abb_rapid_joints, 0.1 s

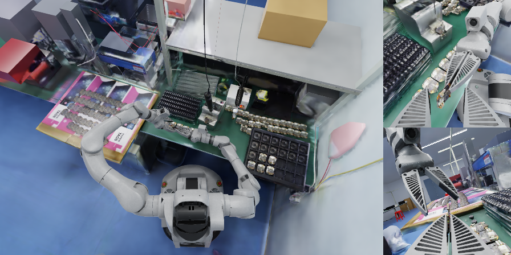R joints -54 -27 -32 -79 45 -6 49, 544 103 122, 31 95 0, 89 -29 -34, 5. L joints -51 53 137 -98 -68 22 -43, 548 132 161, 12 -52 -85, -97 -24 1, 71. Camera -105 -6 1406, 46 0 -89, 0 -100 -1
T_ROB_R: MoveAbsJ [-54.2,-26.7,-32.1,-79.0,44.5,-5.7,49.4], vmax, fine, tool0;
T_ROB_R: g_MoveTo 5.1;
T_ROB_L: MoveAbsJ [-50.9,53.0,136.6,-97.6,-68.2,21.9,-42.6], vmax, fine, tool0;
T_ROB_L: g_MoveTo 70.5;

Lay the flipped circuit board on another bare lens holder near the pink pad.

T_ROB_R: MoveAbsJ [-54.6,-23.5,-25.3,-79.3,58.0,-31.6,46.4], vmax, fine, tool0;
T_ROB_R: g_MoveTo 0.0;
T_ROB_L: g_MoveTo 71.7;
